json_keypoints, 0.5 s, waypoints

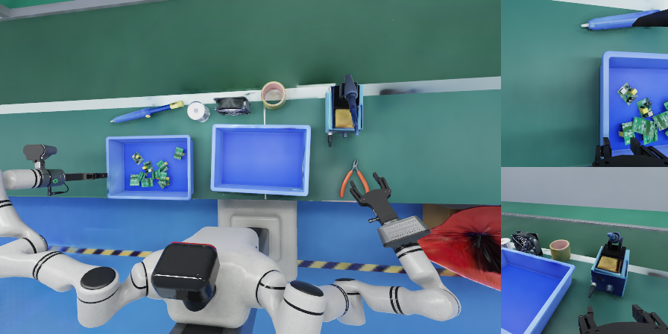R 230 -427 181, 75 29 -60, 36 -93 0, 62. L 247 513 125, -1 -20 -98, -1 -98 20, 35. Camera 294 -203 933, -2 16 -99, -1 -99 -16
{"right": {"points": [140.2, -461.7, 252.6, 215.0, -388.6, 180.8, 244.5, -465.1, 180.5]}, "left": {"points": [247.5, 536.9, 242.6, 246.3, 486.0, 130.5, 246.7, 540.2, 119.5]}}

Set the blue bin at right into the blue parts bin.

{"left": {"points": [243.3, 543.6, 227.3, 242.6, 492.7, 115.2, 243.1, 547.2, 104.2]}}
